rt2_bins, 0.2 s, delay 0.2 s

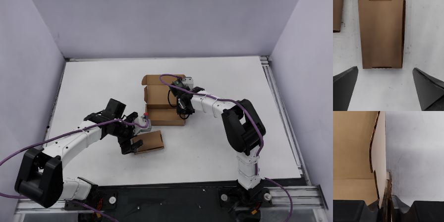R 387 -83 41, 50 -2 -86, -3 -100 1, 6. L 226 137 80, 12 -58 -80, -98 -21 1, 89. Camera -176 -4 969, 52 0 -85, -2 -100 -1

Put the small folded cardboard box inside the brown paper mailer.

0 128 128 128 128 128 128 255 135 129 123 123 155 128 1
